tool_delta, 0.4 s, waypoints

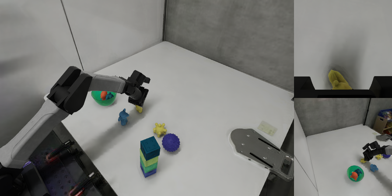R -44 666 644, 26 80 54, 90 0 -43, 33. Camera 721, 0 69 73, 100 0 0

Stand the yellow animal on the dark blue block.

R549515409494508505467
